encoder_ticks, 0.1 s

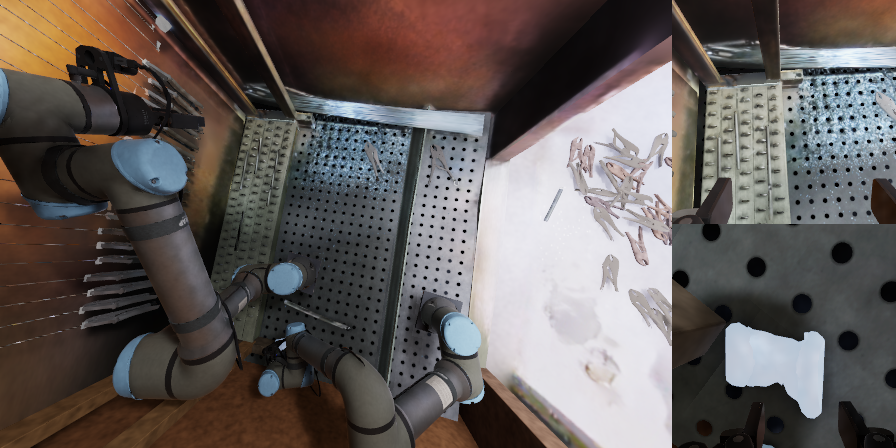R joints 201 -42 90 -145 -87 67, -392 296 60, -7 11 -99, 69 -71 -13, 52. L joints 109 -107 79 -88 -97 15, 378 549 713, 48 1 -88, 2 -100 0, 88. Camera 187 60 1160, 8 15 -99, 26 -96 -13
4338,1566,3070,401,1062,2809,52,3283,832,2941,1041,943,2224,88

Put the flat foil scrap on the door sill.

4332,1570,3063,413,1073,2828,52,3283,832,2941,1041,943,2224,88
